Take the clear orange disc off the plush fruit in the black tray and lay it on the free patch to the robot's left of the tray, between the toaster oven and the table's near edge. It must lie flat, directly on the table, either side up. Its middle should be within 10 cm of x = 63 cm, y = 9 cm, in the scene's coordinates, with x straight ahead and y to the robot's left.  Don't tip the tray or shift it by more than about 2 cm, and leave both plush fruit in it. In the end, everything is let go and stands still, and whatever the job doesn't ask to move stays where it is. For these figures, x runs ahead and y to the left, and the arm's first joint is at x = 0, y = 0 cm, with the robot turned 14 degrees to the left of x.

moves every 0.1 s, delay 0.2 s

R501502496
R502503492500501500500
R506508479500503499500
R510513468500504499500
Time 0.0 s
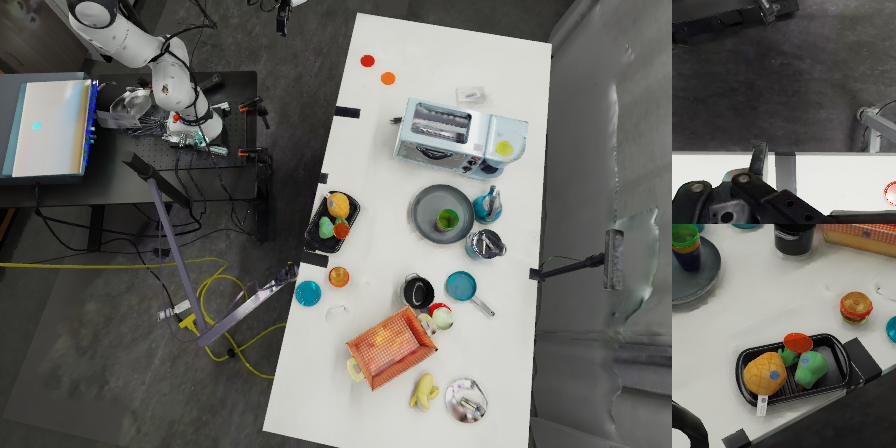C575 R455749492486599507516495599088e349675453

R515521450500506498500
R518526438499507498500
R521531428499509497500
R522534423499509497500
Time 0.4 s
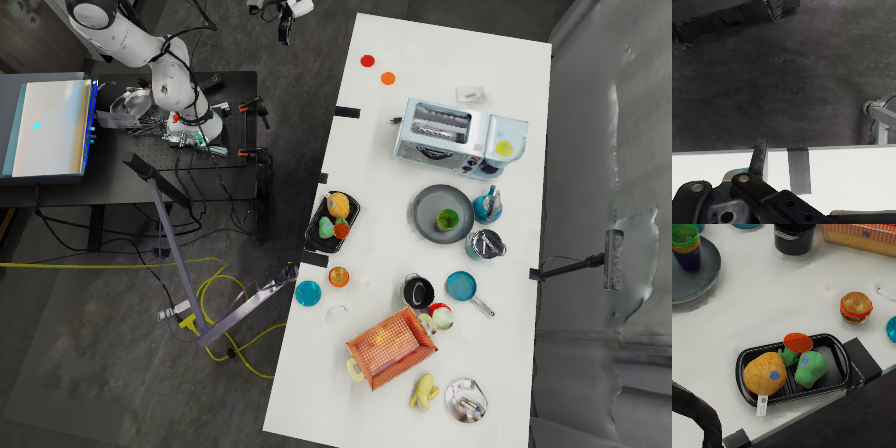C575 R459753481487599508522495597088e350675452

R523535421499509497500
R522536420499509497500
R523536420499509497500
R523536421499509497500
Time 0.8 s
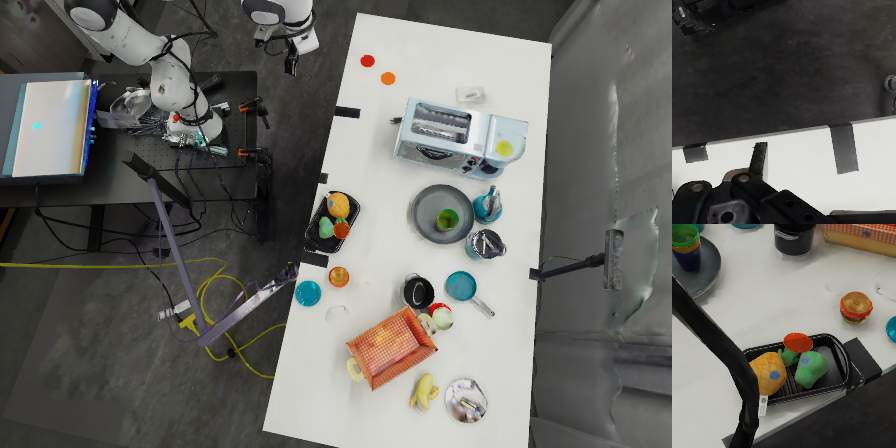C575 R466763458491599509534494594088e354675451

R524536421499509498500
R524537421499509498500
R525537421499509498500
R527536420499509498500
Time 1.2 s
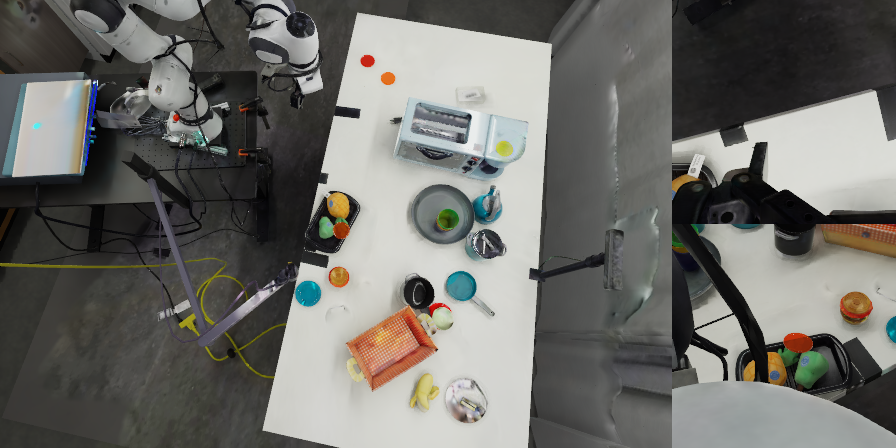C575 R472773434495599510544493589088e362674449

R529535420499509498500
R530535420499510498500
R531537421500510498500
R532538422500510498500
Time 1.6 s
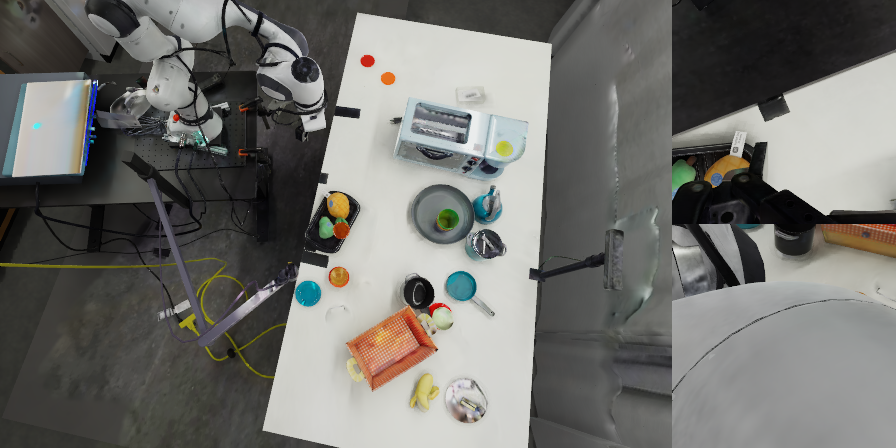C575 R479784411498600509554493584088e375676445

R533539422501510498500
R533541421501510498500
R534542421501509498500
R534544421500508498500
